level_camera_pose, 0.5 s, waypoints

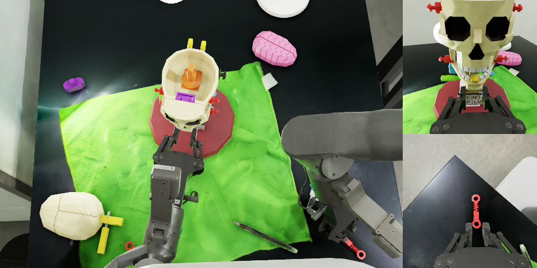R 259 845 87, 35 86 -36, -71 0 -70, 17. L -29 795 256, 19 12 98, 98 0 -19, 24. Camera 891, 0 95 31, 100 0 0
R565711272535586464429500430017 L493699314519512598598500481024

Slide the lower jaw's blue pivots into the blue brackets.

R565711272535586464429500430016 L493699314517511598599501483000
